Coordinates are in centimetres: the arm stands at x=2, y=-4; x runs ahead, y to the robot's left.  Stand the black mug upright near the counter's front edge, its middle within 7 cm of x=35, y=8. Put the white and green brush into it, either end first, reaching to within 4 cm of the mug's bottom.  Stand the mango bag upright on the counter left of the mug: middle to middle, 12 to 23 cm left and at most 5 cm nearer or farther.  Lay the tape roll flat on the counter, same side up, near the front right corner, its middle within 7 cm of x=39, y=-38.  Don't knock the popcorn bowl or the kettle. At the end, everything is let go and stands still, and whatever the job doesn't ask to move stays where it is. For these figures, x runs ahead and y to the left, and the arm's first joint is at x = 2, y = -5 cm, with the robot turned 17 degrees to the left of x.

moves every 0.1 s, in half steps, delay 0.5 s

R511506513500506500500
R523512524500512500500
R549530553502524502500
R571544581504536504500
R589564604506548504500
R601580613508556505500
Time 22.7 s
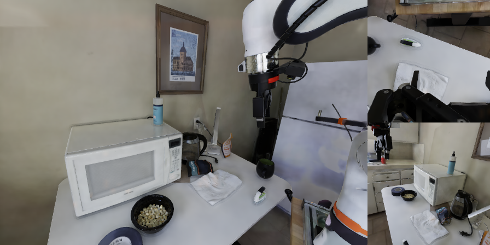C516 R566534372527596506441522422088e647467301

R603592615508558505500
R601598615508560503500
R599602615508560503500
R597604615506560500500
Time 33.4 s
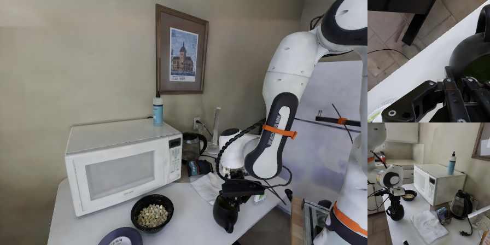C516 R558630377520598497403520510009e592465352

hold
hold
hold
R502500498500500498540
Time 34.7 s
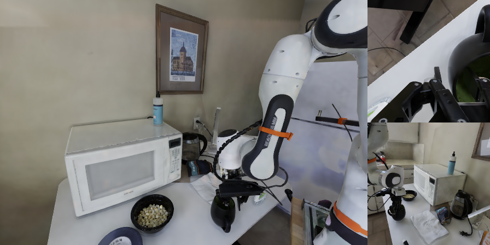C516 R556632378520598498403520510046e591466352

R567380554501534512506
R607410575501540514500
R647458586501546514500
R665496587501550516500
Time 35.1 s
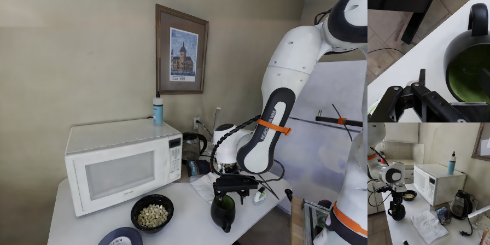C516 R553622380521598497403521514082e597463347

R664536575503552516500
R658564566507552516500
R639586551507548514500
R626602540507544512500
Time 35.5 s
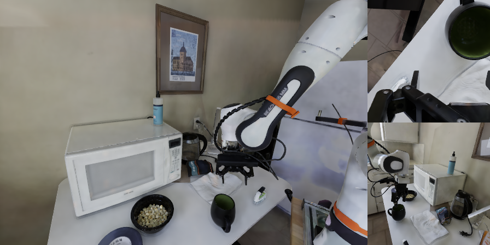C516 R562607392515599496407515534088e610458339

R597604526505538510500
R577600519506532506500
R550582509504520502500
R530564504504512502500
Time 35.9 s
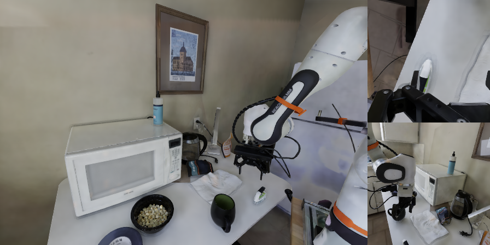C516 R586613404506600497420507560088e615458343

R512538503
R506520506
R506506506
R504500506
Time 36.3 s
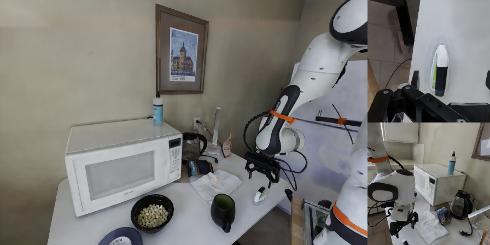C516 R599627408500600499434501575088e610462356

R506498504
R506498502
R506498502
R504498500
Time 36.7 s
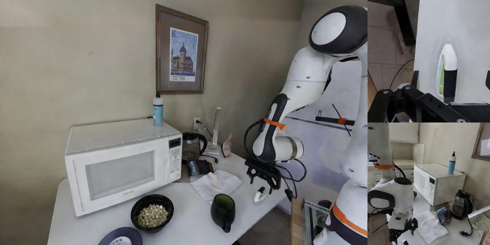C516 R600632407500600499436501577088e607466363

hold
hold
hold
hold
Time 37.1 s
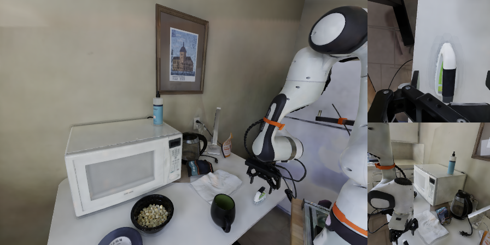C516 R600631408500600500436500577088e608466364

hold
hold
R496514496
R490528493
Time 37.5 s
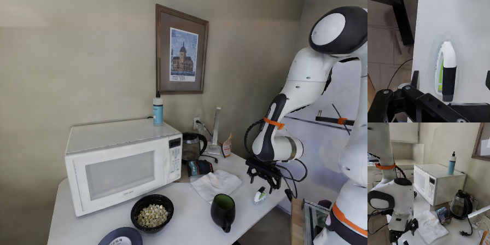C516 R600631408499600500435499576088e608466364

R485546489
R483560487
R485560489
R484558493
R486548499
R488540501
R490528503498504500460
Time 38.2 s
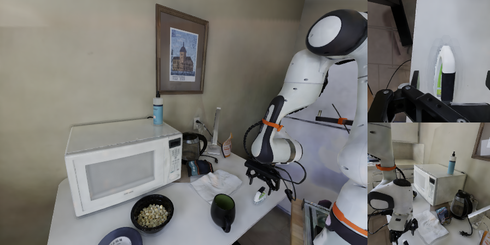C516 R598635407499600501435499576088e607468368

R494520506498504500460
R493512508498504500460
R493508508500504500460
R496508506500504500460
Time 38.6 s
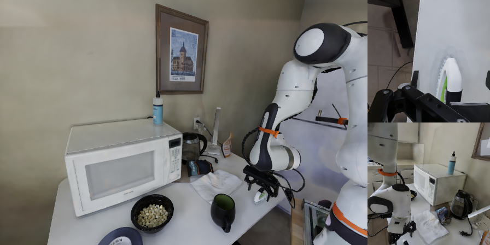C516 R597641405500600501434499575088e605473375

R496508504498504500460
R496508502498504500460
R496506502498504500462
R498504500500502500472
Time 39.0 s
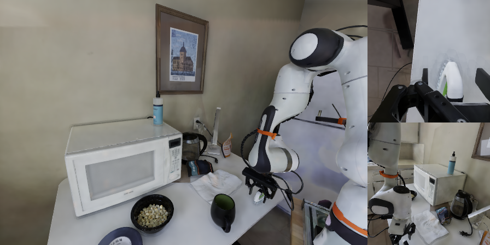C516 R596642405500600500434500575057e604475377

R498502498500500500481
R498502498500500500482
R498502498500500500482
R498484498
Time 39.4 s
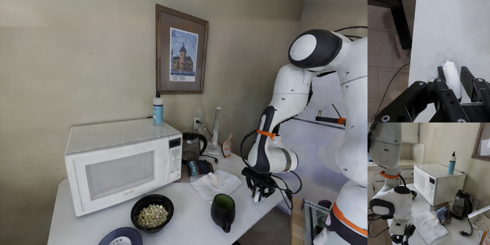C516 R596643406500600500435500576019e604475377

R498468498
R490426493485492515490
R483388487470484530490
R467346482455474545490e586402341
R463312482446466557490e565408330
R450294475440460562490e534428350
R428290463436458566490e515454393
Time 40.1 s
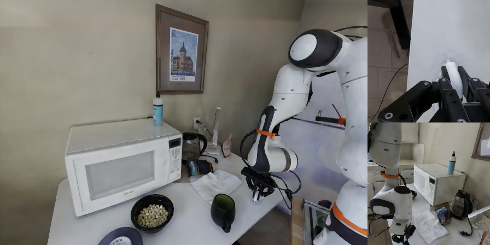C516 R595642406499600499435500576019e607473375

R405298452432458566490
R395312445428458563490
R389336445426460557490
R389360447424462553490
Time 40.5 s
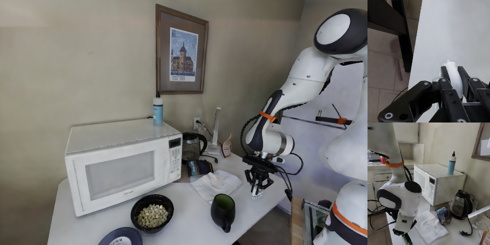C516 R589626403480595475429503570019e615465364

R381396444423464547490
R374424442421466543490
R377470444421468537490
R383504448424470529490e480648681
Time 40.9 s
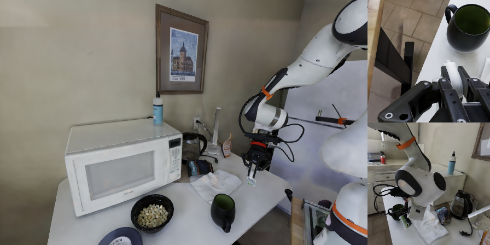C516 R574598395463570440416502554019e617463358

R414536464432474522490e473660667
R443556480441478514490
R476554498457486507490
R499546510472490500490
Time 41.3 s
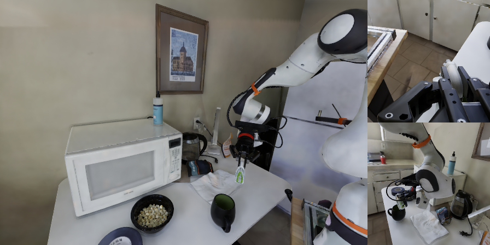C516 R556584385463535414408499539019e618472374

R513524515486492497490
R519506513494490496490
R519494509498490494490
R520490503501490492490
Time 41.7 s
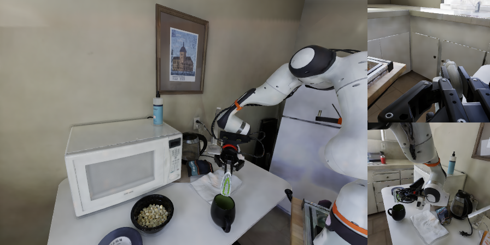C516 R543590378470505405405497530019e616489393

R520492499501490492490
R520492497499490492490
R516494497500492494490
R512496499500494496490
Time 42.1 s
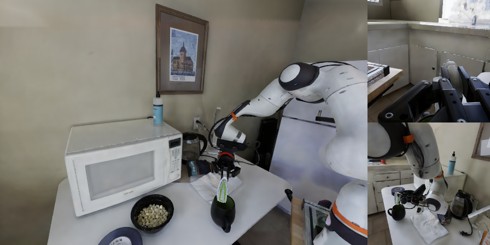C516 R542594380469499405405496531019e616499400

R508498499
R504498498
hold
hold
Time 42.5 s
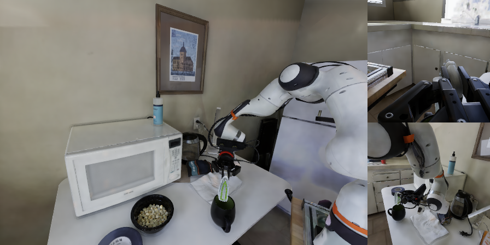C516 R543594380472499404404499528019e615499400

hold
hold
hold
R502516498
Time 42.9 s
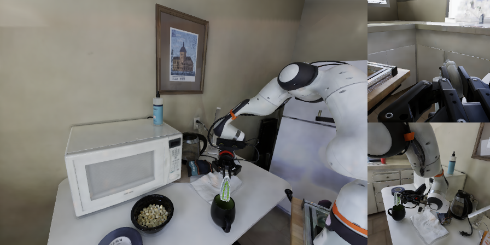C516 R544593380474499403403500526019e614498399

R502530496
R502550496
R498566494
R492578495
R488584497
R488586501502502506490
R488586503502502506490
